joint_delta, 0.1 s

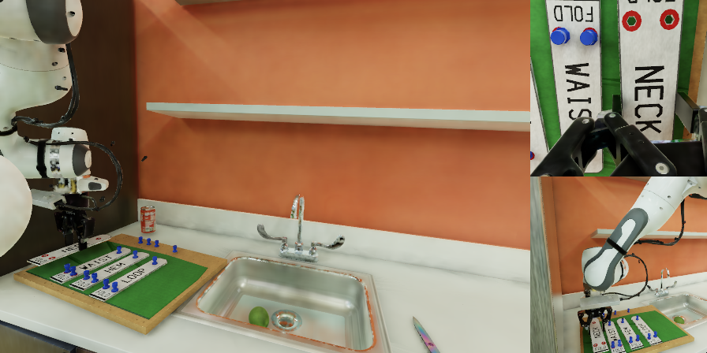R joints 31 27 8 -118 -5 144 44, 464 373 179, -1 1 -100, 7 100 0, 51. Camera -78 -368 532, 95 28 -16, 29 -96 5

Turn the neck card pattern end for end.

R514541489530489513520460
